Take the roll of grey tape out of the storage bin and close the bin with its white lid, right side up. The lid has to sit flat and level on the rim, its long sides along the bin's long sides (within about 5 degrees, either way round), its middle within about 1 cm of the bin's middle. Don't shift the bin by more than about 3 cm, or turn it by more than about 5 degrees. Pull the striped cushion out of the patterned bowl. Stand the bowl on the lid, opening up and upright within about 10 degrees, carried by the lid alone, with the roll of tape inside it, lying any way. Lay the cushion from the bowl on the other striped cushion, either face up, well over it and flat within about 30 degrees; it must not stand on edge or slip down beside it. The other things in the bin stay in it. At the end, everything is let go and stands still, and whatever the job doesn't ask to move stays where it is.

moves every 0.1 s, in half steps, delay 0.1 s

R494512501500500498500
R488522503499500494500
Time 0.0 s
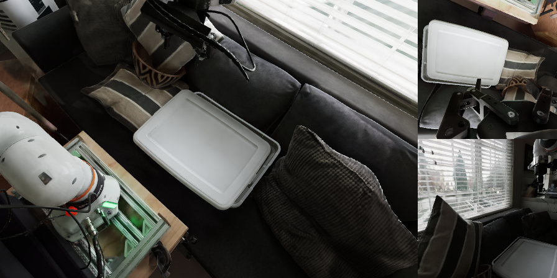C563 R481613369476597503413477543087e407528289

R473544508497500488500
R463560509495502484500
R453572508494502477500
R448574504494502475500
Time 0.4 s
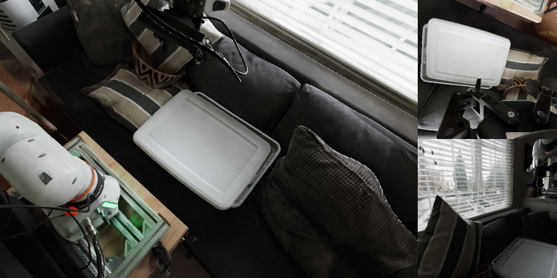C563 R478620372480598502412481543087e406528289

R446574499494502473500
R446572497496502474500
R448572498496504474500
R450570498496504474500
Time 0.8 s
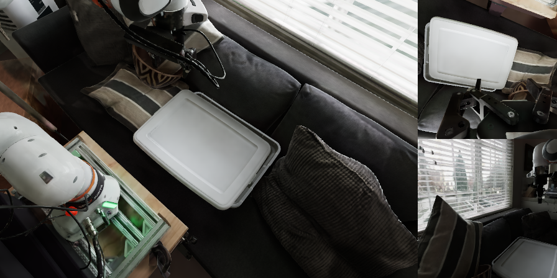C563 R472631374489599499410490543087e403528288

R452572498496504474500
R452572500496502474500
R454572500496502476500
R454572502496502476500
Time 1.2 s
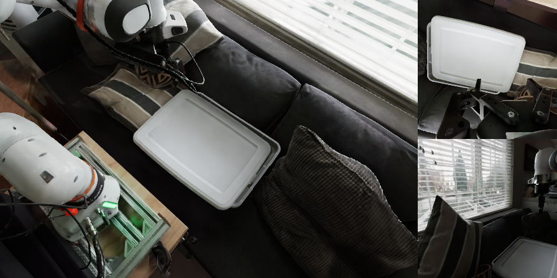C563 R463644375501600496410503544087e400528288

R455572504496502476500
R457574506496502476500
R457578508496502476500
R459580511496504478500
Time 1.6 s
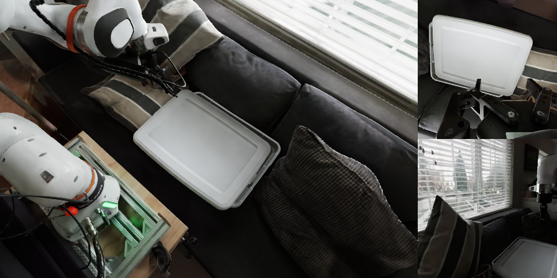C563 R455655376513599494411514544087e399528291

R461582511496504478500
R463582511496504478500
R465584513496504478500
R463584513496504480500
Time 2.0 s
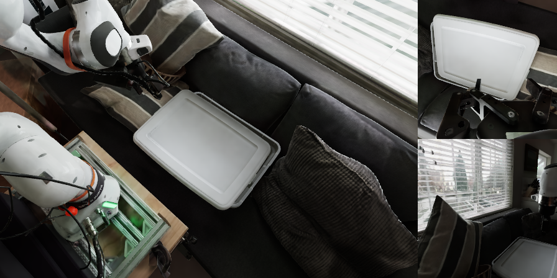C563 R449666377523597492413524544087e401528298

R462586517496504482500
R460586519498504482500
R460586525498504482500
R460586527497504484500
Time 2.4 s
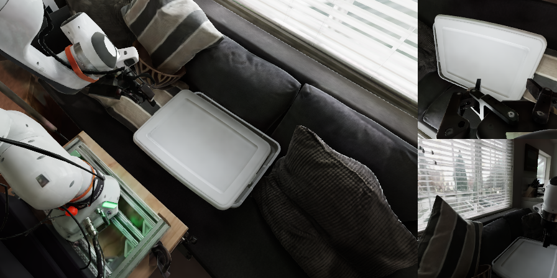C563 R442677377535593489417536543087e406529309

R462586527496506482500
R461586529494506481500
R457588530494504479500
R453590532494504479500
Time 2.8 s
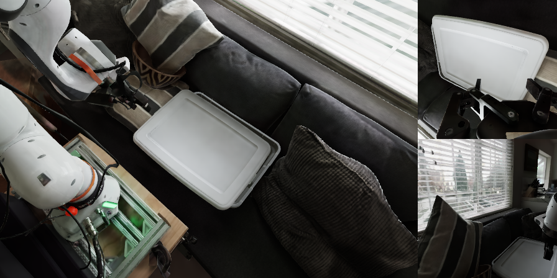C563 R435690379544589487422545543087e417534326

R453592530494504477500
R455592528496504478500
R460594527496504478500
R462594527496504478500
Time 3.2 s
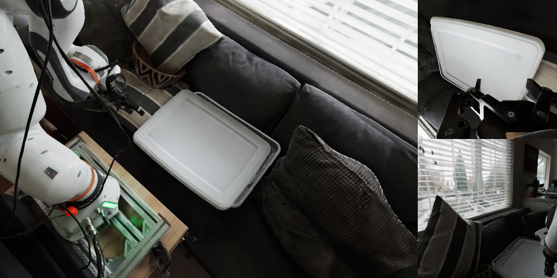C563 R427701381551584484426553542087e422543340

R464594525494502475500
R464594527496502476500
R466592527496502476500
R470584525496502476500
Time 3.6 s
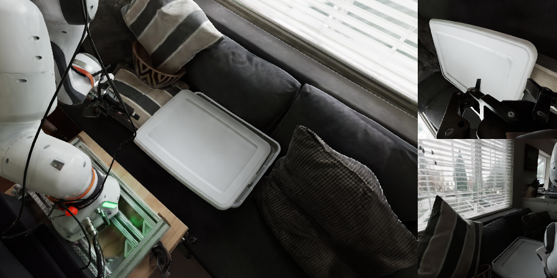C563 R419714383560578481433562541087e420558357

R478568522498502480500
R484558521500502482500
R488546519499502484500
R492536517499502486500
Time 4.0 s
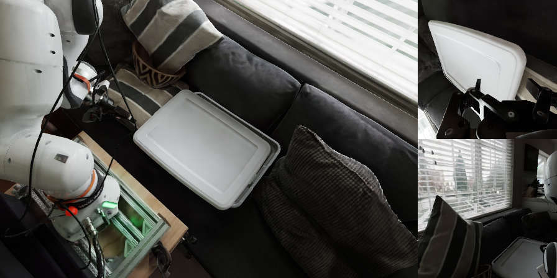C563 R414724384566572479438568539087e415570367

R495530516499500488500
R497524514501502490500
R497520512501502490500
R499514510501502490500
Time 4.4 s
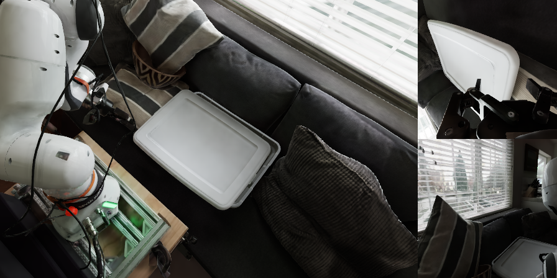C563 R412729386568570478440570539087e412577370

R499512508501502490500
R499512508499502490500
R499512506499502490500
R500508504501502492500
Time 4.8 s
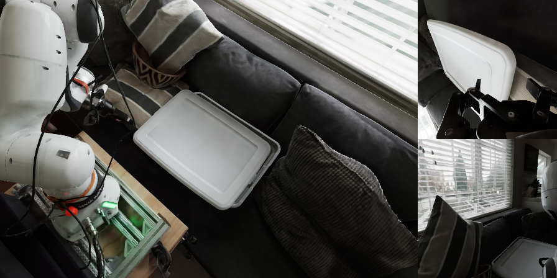C563 R411731386570569478442571539087e411579371

R502504502501502492500
R504498502501502494500
R506496503501502494500
R508496505501502494500
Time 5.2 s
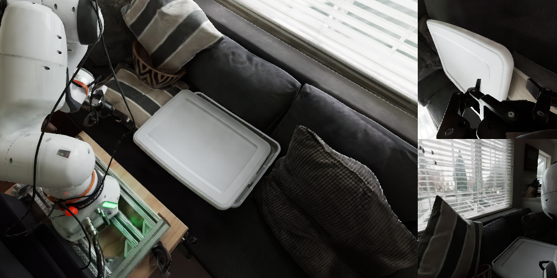C563 R410732387570568479442572538087e409581372

R508496503501502494500
R504496502
hold
hold
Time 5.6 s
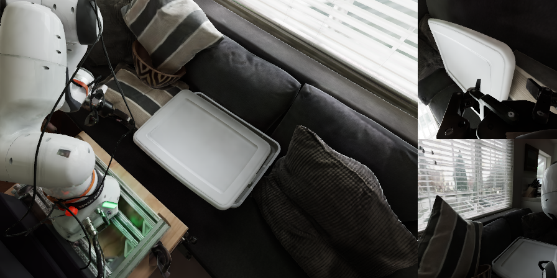C563 R411732387572566479444573539087e409581372

hold
hold
hold
hold
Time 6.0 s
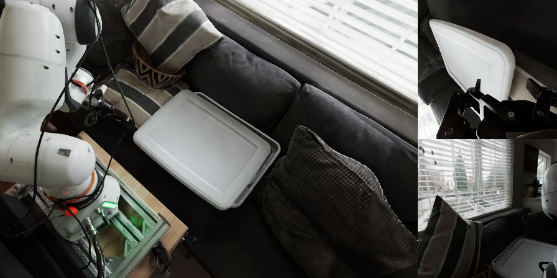C563 R411732387572566478445574539087e408582372

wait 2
R518514496
R537530491
R557548487
R565564488
R557562493
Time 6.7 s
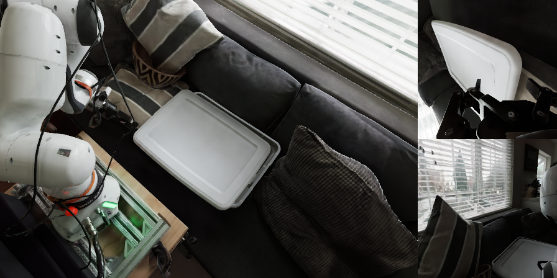C563 R415733385573564476447575539087e409583373

R553564493503498506500
R551562492503498506500
R547558492503498506500
R543554494503498506500
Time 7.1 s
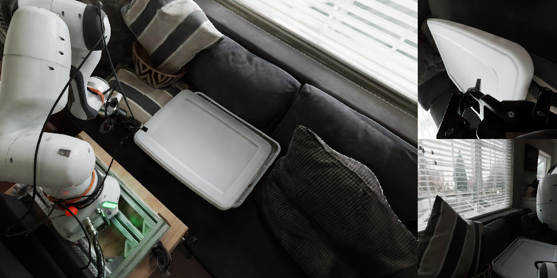C563 R424741383574563476448576539088e411588374

R526542498503496506500
R510528503503496508500
R497508508494494499492
R491490511483494488492
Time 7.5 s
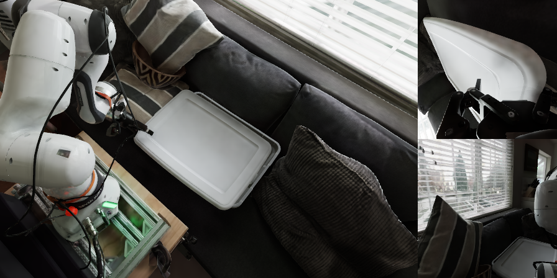C563 R430746381574563475448576539087e412592375

R487474513472492477482
R481464512462492471490
R477466514459492468476
R477472512457492466485
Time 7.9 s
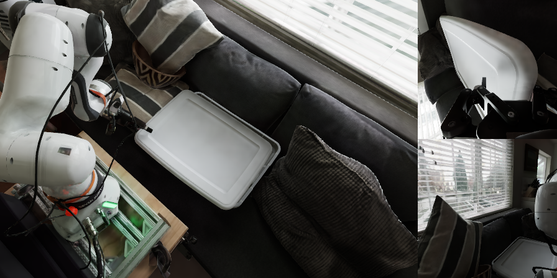C563 R430742383581551471457586529069e407596376

R477484512459494466468
R479494510459494466477
R485502511466496473477
R491508509474498480487
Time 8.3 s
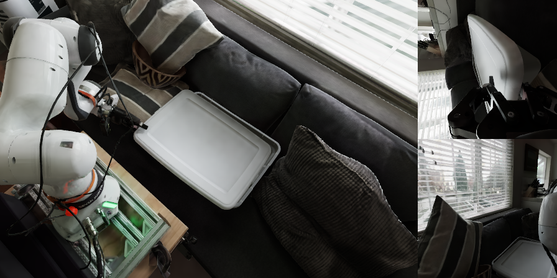C563 R426737384589531466471595512042e398605376

R499508510483500488466
R503506508488500495473
R505502508494502499474
R505502508496502502478
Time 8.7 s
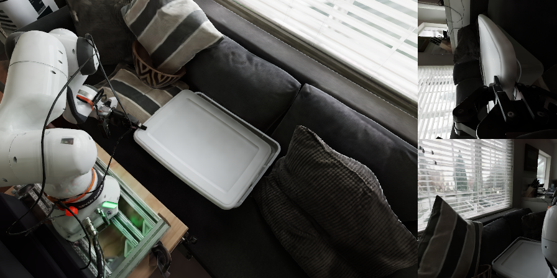C563 R425737384592519466480598502023e392614375

R505502508498502502478
R503504506498502502478
R500506502
R498506500
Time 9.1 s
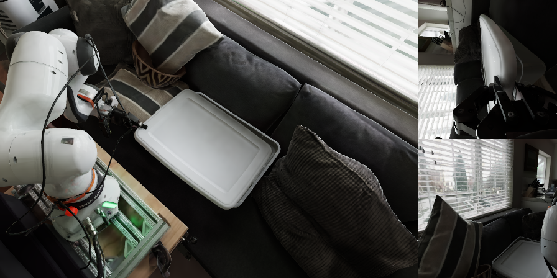C563 R426737385592518464481598501022e392614375

R498506500
R498506500
R496492500502500498490
R496476500503500492490
R492436499506500478490
R490398499509502465490
R486372499512502459490
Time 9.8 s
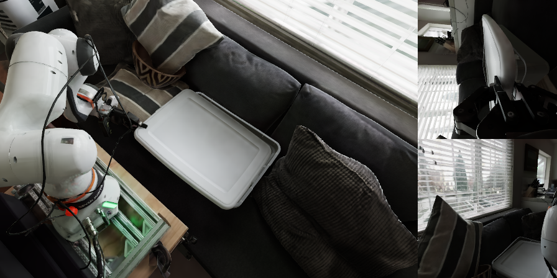C563 R426734385592514464485599500020e391614375

R486356499512502457481
R490350501507502460482
R494352499505502466482
R496352496500502472490
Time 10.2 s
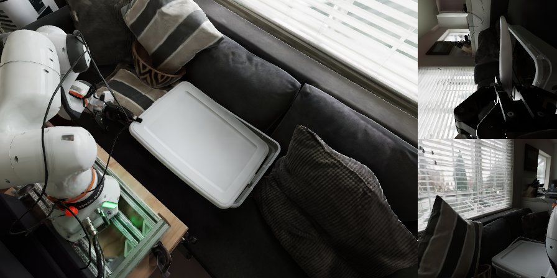C563 R423720386593500463501600500017e386611374

R501346490496500474490
R499328484492498471490
R498316480488496471490
R498352482490496477490
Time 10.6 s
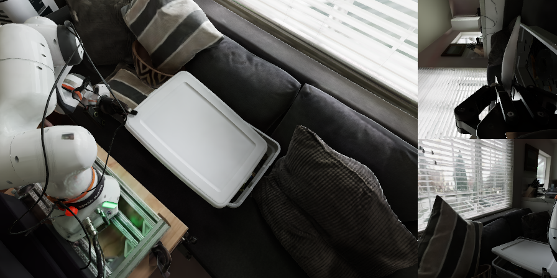C563 R422704385592490461510599498016e385604374

R498340480486494475490
R500326478484494471490
R504350480486494473490
R506364482490494475490
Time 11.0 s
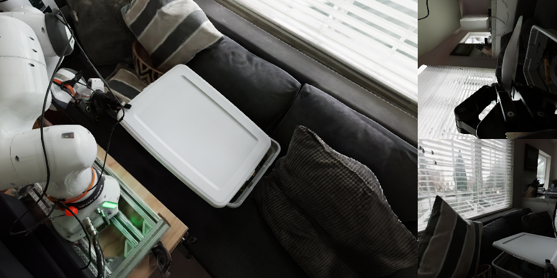C563 R420692384591484461514599493015e383597373

R505380484492494479490
R507400487494494481490
R509414489494494481490
R509424491496494482490
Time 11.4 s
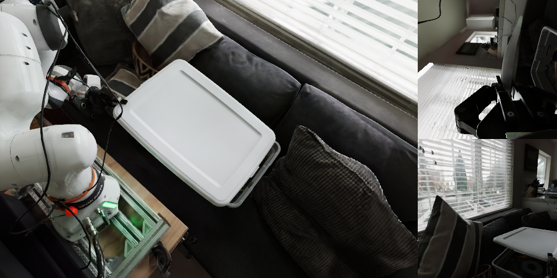C563 R420682383590479463518598489015e382591371

R509430493498494482490
R509432493498494482490
R506432495497494484490
R506440495499496486490
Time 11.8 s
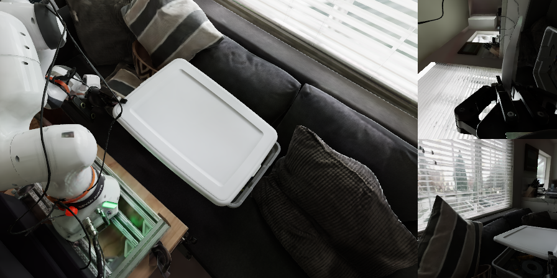C563 R420679382590476463521597488016e382589371

R504460496499496492490
R502480498
R502496498
R502504498
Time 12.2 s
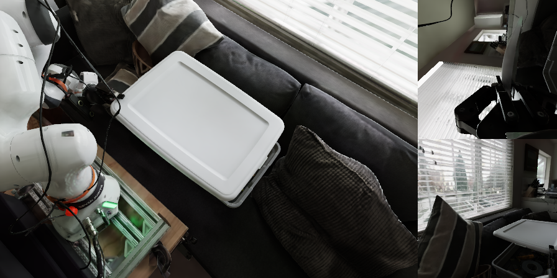C563 R420672382589472465526596488016e381586369

R502508500
R502510502
R502510502
R500510502
R500510502
R500510502
R500510502
R500508502
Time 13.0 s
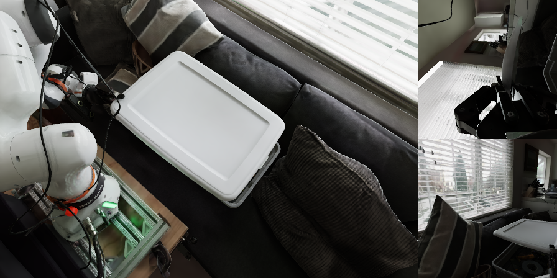C563 R421672381589472466526596487016e381585369

R500506502
R500504502
R500504502
hold
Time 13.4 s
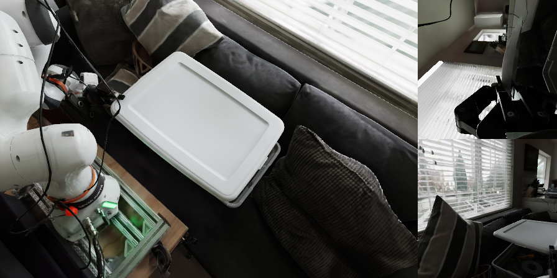C563 R420673381590472466525596487016e381586369

hold
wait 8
R509494493500498498490
R517490483
R537482465501494494490
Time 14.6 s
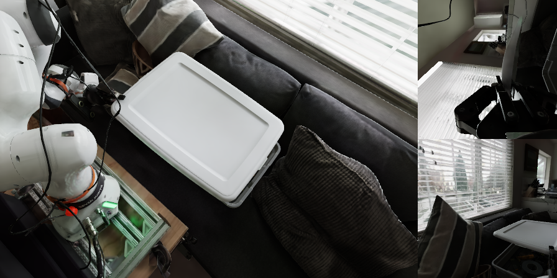C563 R421674382589472465525596488016e381586370

R554476450499492494490
R569470442499490494490
R577466440498490496490
R585466445500490498490
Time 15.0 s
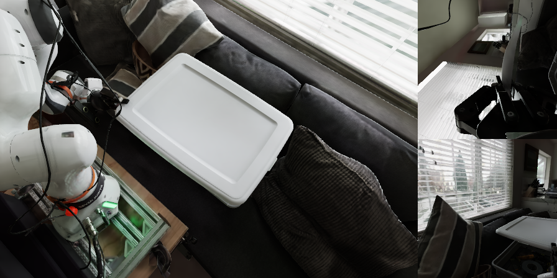C563 R427672375588467467531594487016e383585370

R588466451502492502490
R594468460504494504490
R597470464504494504490
R601472467505496506490
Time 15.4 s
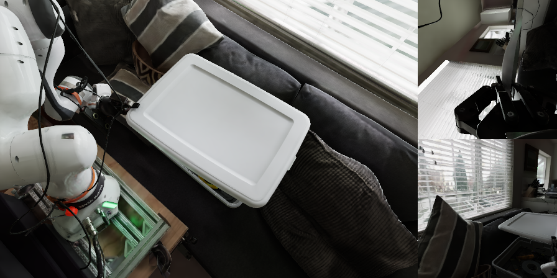C563 R439669369589464470534593488016e387581369

R603474467505496506490
R599478468505498506490
R597478468505498506490
R597478468505498506490
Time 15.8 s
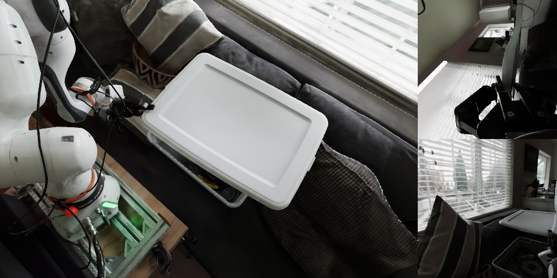C563 R453667366589464471534593489016e393576369

R593478470505498506490
R595478470505498506490
R595480468505498506490
R593480468505498506490
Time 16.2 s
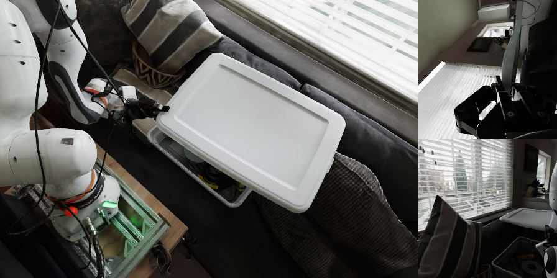C563 R467665363589465471534594491016e399573368

R593482468505498506490
R591482468505498506490
R591484466505498506490
R591484466505498506490
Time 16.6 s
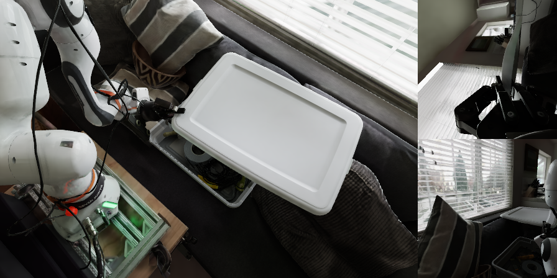C563 R481663360589465472534594493016e405571368

R590486462505498506490
R590490460505498506490
R588492457505498506490
R586494455505500506490
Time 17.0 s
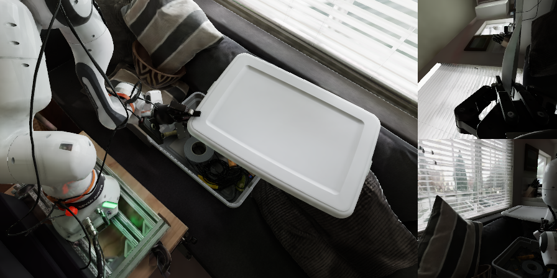C563 R495662355590465473535594494016e412570367

R586496455505500506490
R584500453506500505490
R587502451506498505490
R589506449506498505490
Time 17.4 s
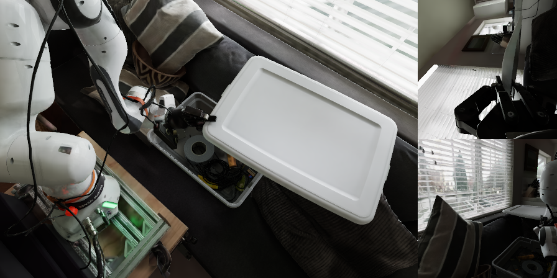C563 R508662350590466473534594496016e418570366

R585508451
R587510451504498502490
R587512451
R586512455
